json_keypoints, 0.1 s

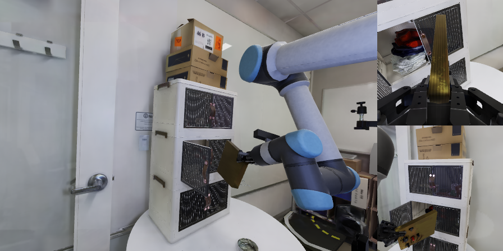R 527 26 462, 88 -25 -41, -37 -90 -24, 25. Camera 92 558 623, 86 -50 -3, -50 -86 5
{"arm": {"points": [421.7, 56.4, 511.8, 535.1, 46.1, 467.7, 518.4, 6.1, 456.8]}}

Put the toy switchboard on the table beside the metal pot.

{"arm": {"points": [419.3, 60.5, 511.9, 527.4, 36.5, 464.7, 519.5, 18.8, 459.9]}}
